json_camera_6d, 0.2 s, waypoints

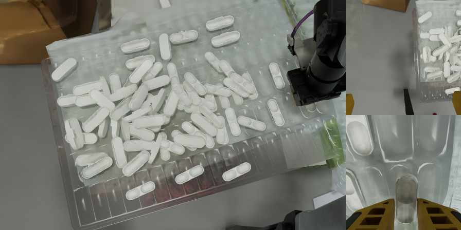R 283 -39 697, 16 31 94, 96 -25 -8, 18. L -294 32 407, -10 -16 98, 97 -24 6, 93. Camera 783, 0 -30 -96
{"right": {"position": [0.283, -0.039, 0.697], "rotation": [-0.212, -0.918, 0.336, 0.964, -0.252, -0.080], "gripper": 0.018}, "left": {"position": [-0.294, 0.032, 0.407], "rotation": [-0.222, -0.958, -0.183, 0.970, -0.237, 0.062], "gripper": 0.093}}

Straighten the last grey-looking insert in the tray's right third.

{"right": {"position": [0.281, -0.032, 0.706], "rotation": [-0.271, -0.902, 0.337, 0.951, -0.305, -0.053], "gripper": 0.014}, "left": {"position": [-0.294, 0.032, 0.407], "rotation": [-0.222, -0.958, -0.183, 0.970, -0.237, 0.062], "gripper": 0.093}}
